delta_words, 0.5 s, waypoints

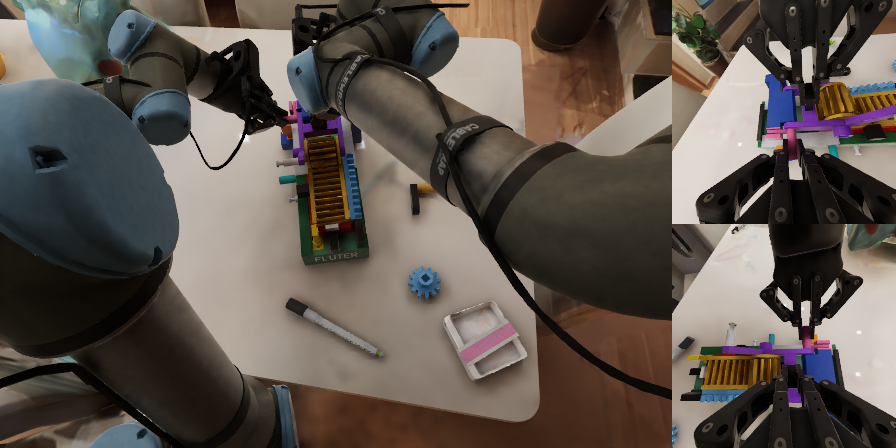R -87 604 552, -43 90 -6, -10 1 99, 15. L -163 628 576, 56 81 19, 9 17 -98, 16. Camera 758, -7 88 46, 100 8 0

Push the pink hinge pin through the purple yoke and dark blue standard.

R right 0 tipaway 0 close 15 L away 2 tipnear 12 tipright 1 close 15
